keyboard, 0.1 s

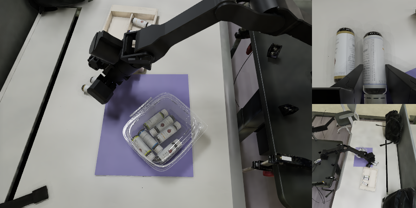R -179 556 360, -62 77 12, 39 17 90, 21. Camera 577, -2 89 45, 100 2 0

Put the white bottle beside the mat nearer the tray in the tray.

> d1 r6 x5
